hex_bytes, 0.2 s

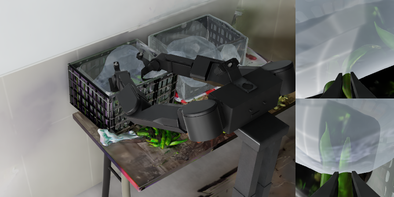R -19 1381 1884, -47 83 31, 56 0 83, 19. L -146 1379 1793, -15 81 56, 96 0 26, 12. Camera 1552, 0 63 78, 100 0 0

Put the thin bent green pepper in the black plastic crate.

7E37F78138017F38069C8800800800800800800AB9
